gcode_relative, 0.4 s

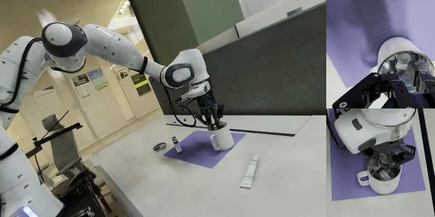R 686 -142 95, -2 1 -100, 95 -30 -2, 25. Camera 180 -693 407, 48 86 -19, 77 -51 -39

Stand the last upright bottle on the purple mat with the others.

G91 G1 X0.6 Y2.3 Z-0.1 A0.0 B0.0 C0.0 S23.7
